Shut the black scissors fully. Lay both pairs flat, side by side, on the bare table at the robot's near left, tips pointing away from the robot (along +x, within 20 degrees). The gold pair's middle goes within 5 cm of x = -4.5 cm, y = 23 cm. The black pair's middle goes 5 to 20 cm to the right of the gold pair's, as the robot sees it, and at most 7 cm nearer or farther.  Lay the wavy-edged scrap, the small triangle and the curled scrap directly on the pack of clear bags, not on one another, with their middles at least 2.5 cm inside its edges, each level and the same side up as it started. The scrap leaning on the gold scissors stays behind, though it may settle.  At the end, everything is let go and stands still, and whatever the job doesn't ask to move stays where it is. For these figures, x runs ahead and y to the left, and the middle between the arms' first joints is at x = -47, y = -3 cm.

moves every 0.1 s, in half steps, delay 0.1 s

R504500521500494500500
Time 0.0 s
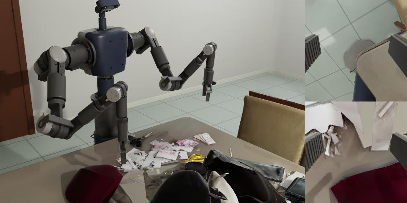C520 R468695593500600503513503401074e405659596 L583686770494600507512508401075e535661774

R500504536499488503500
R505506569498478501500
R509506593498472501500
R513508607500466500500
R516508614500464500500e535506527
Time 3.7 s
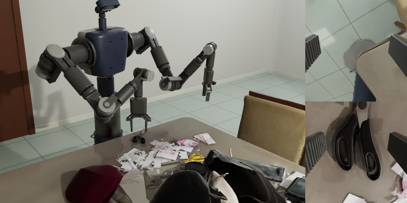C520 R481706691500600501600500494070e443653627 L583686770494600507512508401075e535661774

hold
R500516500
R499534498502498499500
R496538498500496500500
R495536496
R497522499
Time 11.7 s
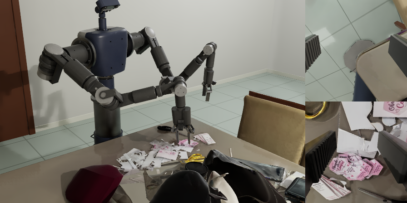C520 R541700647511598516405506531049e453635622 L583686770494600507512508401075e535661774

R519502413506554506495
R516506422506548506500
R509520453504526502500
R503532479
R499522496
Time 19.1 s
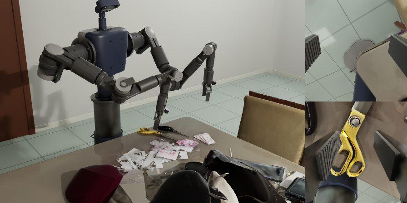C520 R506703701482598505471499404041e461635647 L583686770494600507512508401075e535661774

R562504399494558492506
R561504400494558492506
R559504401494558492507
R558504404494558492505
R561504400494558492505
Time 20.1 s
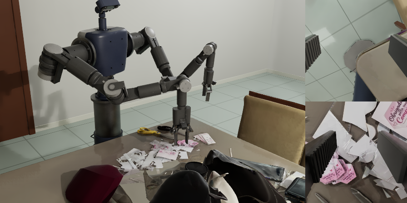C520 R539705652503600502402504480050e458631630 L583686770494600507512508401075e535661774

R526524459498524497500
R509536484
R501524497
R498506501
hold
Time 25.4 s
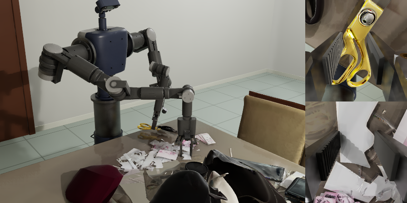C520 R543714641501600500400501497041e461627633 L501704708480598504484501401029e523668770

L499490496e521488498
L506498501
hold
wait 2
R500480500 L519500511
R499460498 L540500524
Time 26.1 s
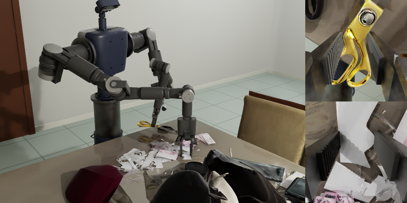C520 R542714641501600500400501497041e461627632 L501701708479598503483500401029e526666770

R493462464500514500507 L573502541
R486472428499528498500 L593502553e568494558
R477486400499536498500 L609502562e575490570
R473496388500542500507 L619500567
R470500383500544500500 L619502567
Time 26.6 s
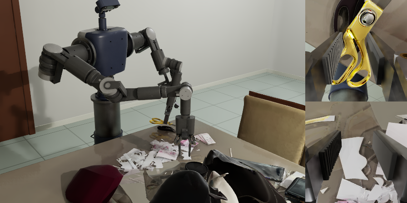C520 R539707626502600499402502518038e457627623 L522701720479598503482500402029e538665782

R472500389500542500500 L616502567502496499490
R472504401500538500507 L610502564
R476504417500534500500 L601504558
R486516450500518500500 L571522542e516502545
R496528479500504500507 L545538528e498512533
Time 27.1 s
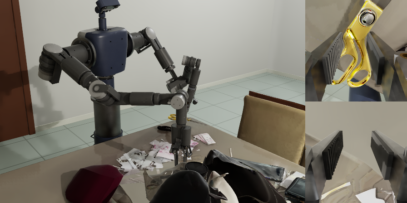C520 R533709602501600499413501550035e451627613 L549702735480598503483500401029e551662798

R499524496 L516544513
R498512501 L502546506
R498504501500500500519 L499532503
R500502500500500500519 L499516503
R500502500500500500515 L498504501500498500517
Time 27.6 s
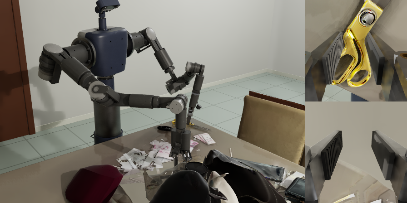C520 R533712600502600499414502551042e451627613 L553711737480598503484500401029e550665803

R500500500500500500505 L498502501500498500517
L500502500500500500514
hold
hold
hold
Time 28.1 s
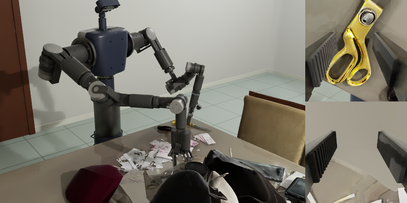C520 R533712600502600499414502551049e451627613 L553712737480598503485500401043e550664803

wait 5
R500478500 L504476499
R498458501 L509452499
R507448524500490500500 L521442474492514496500
R516448549500480500500 L529444454484526491500
R525472582500466500500 L533460437478538486500
R530496607500456500500 L533476423473550482500
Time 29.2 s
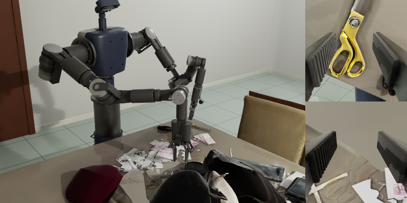C520 R534703608501600500409501542049e453625614 L557701732484599498471494405043e554659800

R531506619500456500500 L532484421473552482495e511482488
R529508620500456500500 L532486421473550482495e509486492
R526512608501458502500 L527486422473550484493
R523518600501460502500 L532486421473550484500
R515528562500480500500 L527488439479538487500
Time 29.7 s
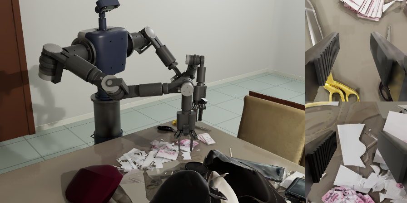C520 R541704636501600501400501502049e460624627 L565696709494597477427480435036e557654798

R506536527 L521492455485528488500
R499522506 L512496478491516494500
R497508502 L503500498
L501500502
hold
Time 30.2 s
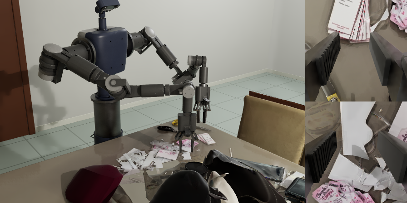C520 R543709641501600500400501497049e461625632 L568695702495595469415480451035e559652798

hold
R500512500
R500522500
R500524500
R500524500
R501516502
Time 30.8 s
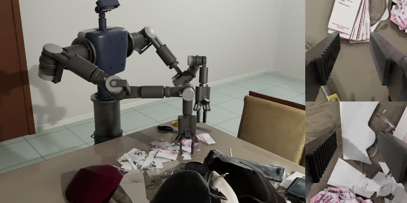C520 R543712641501600500400501497049e461626633 L568695702495595469415480451035e559652798

R498510501
R498506501500500500495
R500502500500500500495
R500500500500500500495
R500500500500500500507
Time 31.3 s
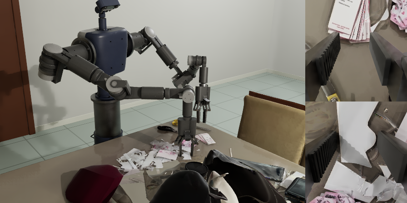C520 R543714641501600500400501497048e461627634 L568695702495595469415480451035e559652798

hold
hold
hold
hold
hold
hold
R500498500
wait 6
R500498500
R500496500500500500507
hold
hold
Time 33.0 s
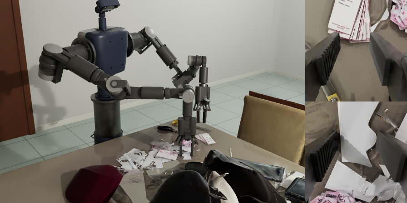C520 R543714641501600500400501497046e461627634 L568695702495595469415480451035e559652798

R500500500500500500507
hold
hold
R500500500500500500507
hold
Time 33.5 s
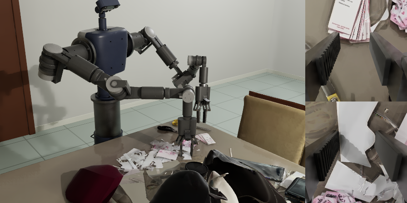C520 R543714641501600500400501497043e461627634 L568695702495595469415480451035e559652798

hold
R500498500
R500498500500500500507
hold
hold
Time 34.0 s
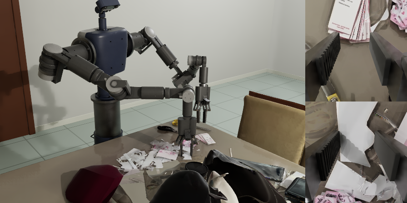C520 R543714641501600500400501497041e461627634 L568695702495595469415480451035e559652798

R500500500501500502507
hold
hold
hold
R500500500500500500507
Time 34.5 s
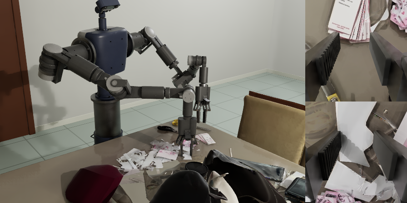C520 R543714641500600500400500497039e462626634 L568695702495595469415480451035e559652798

R500498500500500500515
R500496500500500500515
R503490501501502502512
R503486498501502504500
R503494501
R502504503
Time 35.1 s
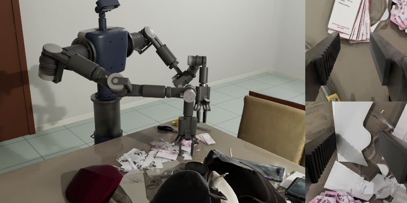C520 R543713641498600501400498498051e463623636 L568695702495595469415480451035e559652798

R501506502
hold
hold
hold
hold
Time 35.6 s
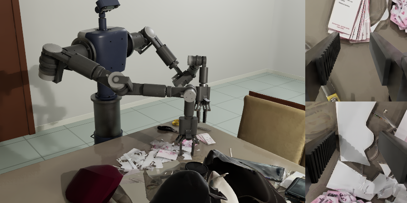C520 R543713641498600501400498498051e464622637 L568695702495595469415480451035e559652798

R501502502
R503506501500498500500
R502506499
R500504500
R500502500500500500495
R500502500500500500495
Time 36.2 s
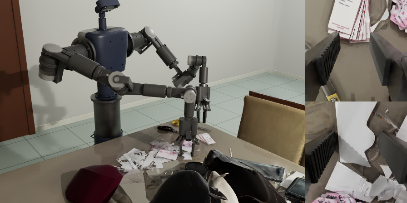C520 R543714641498600501400498497051e464622637 L568695702495595469415480451035e559652798

R500502500499500498495
R500500500500500500494
R500502500500500500494e502496503
R498500501498502501494
R499500498498500501494
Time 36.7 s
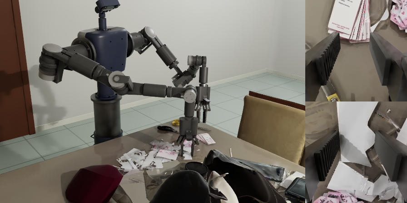C520 R544714641499600501400499497042e464622637 L568695702495595469415480451035e559652798

R501498502500500500494
R500500500500500500494
R500500500500500500494
R500500500500500500495
R500500500500500500495
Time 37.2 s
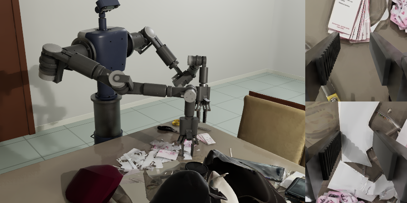C520 R544714641499600500400499497038e464621638 L568695702495595469415480451035e559652798

R500500500500500500507
hold
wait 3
R500498500
R500494500
R500492500
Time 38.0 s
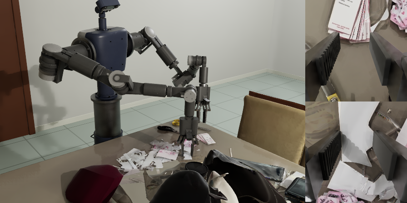C520 R544714641499600500400499497038e464621637 L568695702495595469415480451035e559652798

R500484500
R500478500
R501476494
R499478488
R499486491
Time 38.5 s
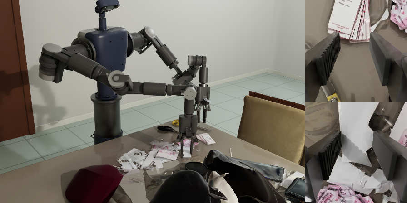C520 R543710641498600501400498497038e464621636 L568695702495595469415480451035e559652798

R499496496
hold
hold
hold
R496498479500510500500
R490498456499518498500
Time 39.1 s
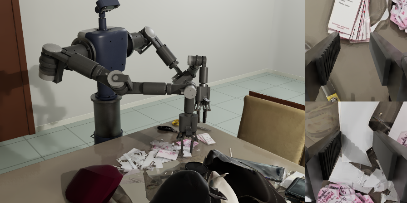C520 R543709640498600501400498498038e463621634 L568695702495595469415480451035e559652798

R481498424501528497500
R476496398501538497500
R468498380499546498500
R468496380498546497500
R471498387499542496500
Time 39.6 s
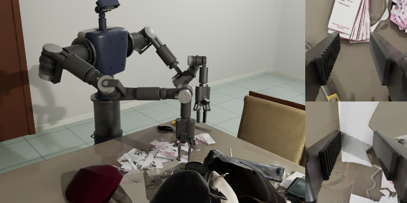C520 R538707617501600500405501531038e457624621 L568695702495595469415480451035e559652798

R475500404501538497500
R483516439500524500500
R491530472500508500500
R496524493
R497514499
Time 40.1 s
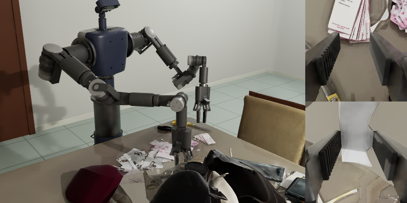C520 R534710600503600499414503551038e451626612 L568695702495595469415480451035e559652798

R500504500500500500515
R501500502500500500515
R500500500500500500512
hold
hold
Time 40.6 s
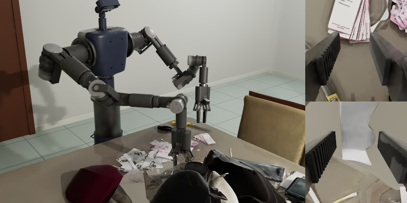C520 R533711600502600500414502551050e451626612 L568695702495595469415480451035e559652798

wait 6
R498478501
R498456501
R514446522499490496500
R528446546498478494500
R544468577498466489496
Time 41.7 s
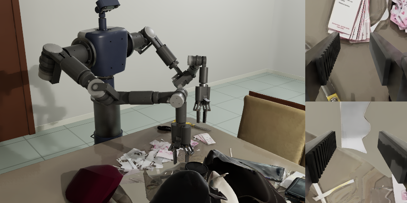C520 R534704604503600500412503547051e451625612 L568695702495595469415480451035e559652798

R553492597498458487500
R552502607498456487495
R554504610498456487495
R553502612499456488494
R553502612499456488495
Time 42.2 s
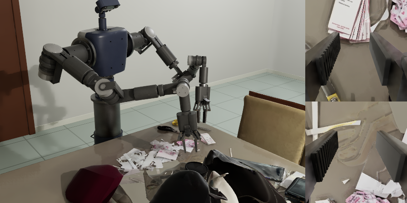C520 R548700628516599502402515510045e455627620 L568695702495595469415480451035e559652798

R555500612500454486494e524510558
R554502613500454486495e524508561
R548508605499460488494
R542512592498462489500
R524524558501478494500
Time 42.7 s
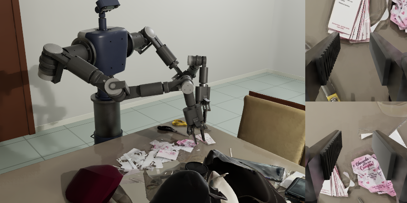C520 R562701656526596509409527470037e460628633 L568695702495595469415480451035e559652798

R508534526
R502522506
R498508504
hold
hold
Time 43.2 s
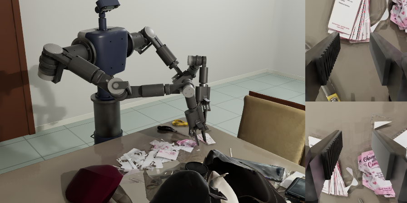C520 R564706661526596511411528465036e462629638 L568695702495595469415480451035e559652798

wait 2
R504508495
R508518487
R505524489
R501524494
R499518498
R498512501
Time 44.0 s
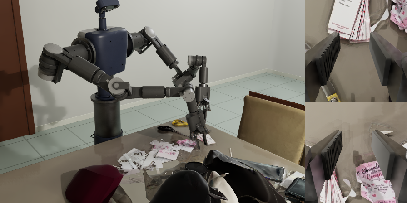C520 R565711659526596511411528465036e462629639 L568695702495595469415480451035e559652798

R488506486498502504500
R478504471497502507500
R475502462496500508500
R471502457495500511500
R468502459495500511500
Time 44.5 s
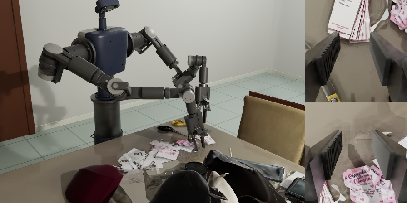C520 R561712654522597509409524465036e462629637 L568695702495595469415480451035e559652798

R466502460497500509500
R462504461497500509500
R460502464496502508500
R464502471497500507500
R466504474497500507500
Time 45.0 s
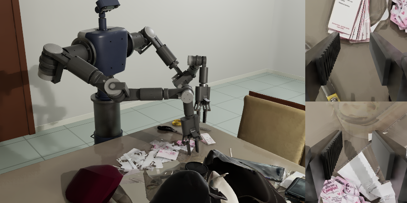C520 R551712644513599505408514464036e460629632 L568695702495595469415480451035e559652798

R478486486496496505500
R491470494498488504500
R491470497497468507500
R486474497494452509500
R483476497493450512495
